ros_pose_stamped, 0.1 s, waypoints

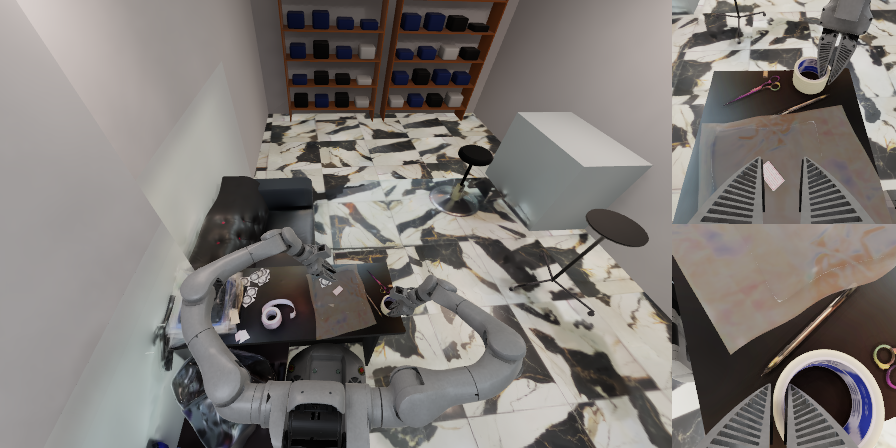R 440 -305 37, 10 36 -93, 97 -26 0, 12. L 530 -29 204, 5 -58 -82, -100 -9 0, 37. Camera -118 -26 1244, 68 -1 -73, 2 -100 3
right_pose: {position: {x: 0.4403, y: -0.3048, z: 0.0369}, orientation: {x: -0.779, y: -0.597, z: -0.151, w: 0.117}}
right_gripper: {position: 0.0121}
left_pose: {position: {x: 0.5297, y: -0.0293, z: 0.2043}, orientation: {x: 0.702, y: -0.644, z: 0.223, w: 0.207}}
left_gripper: {position: 0.0373}

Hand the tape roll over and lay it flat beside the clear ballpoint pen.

right_pose: {position: {x: 0.4403, y: -0.3048, z: 0.0369}, orientation: {x: -0.780, y: -0.596, z: -0.152, w: 0.117}}
right_gripper: {position: 0.0358}
left_pose: {position: {x: 0.5298, y: -0.0305, z: 0.2043}, orientation: {x: 0.702, y: -0.644, z: 0.225, w: 0.205}}
left_gripper: {position: 0.0377}
